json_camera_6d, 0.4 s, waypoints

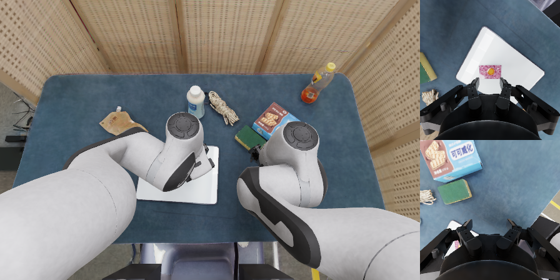R 170 105 760, -3 35 94, 51 81 -29, 85. L -71 81 796, -4 34 94, -86 46 -21, 52. Camera 877, 3 -36 -93
{"right": {"position": [0.170, 0.105, 0.760], "rotation": [0.857, -0.473, 0.205, 0.515, 0.808, -0.286], "gripper": 0.085}, "left": {"position": [-0.071, 0.081, 0.796], "rotation": [0.506, 0.818, -0.274, -0.861, 0.463, -0.209], "gripper": 0.052}}

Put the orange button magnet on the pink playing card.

{"right": {"position": [0.170, 0.105, 0.760], "rotation": [0.856, -0.474, 0.206, 0.516, 0.807, -0.287], "gripper": 0.085}, "left": {"position": [-0.071, 0.081, 0.785], "rotation": [0.506, 0.809, -0.300, -0.862, 0.463, -0.206], "gripper": 0.052}}
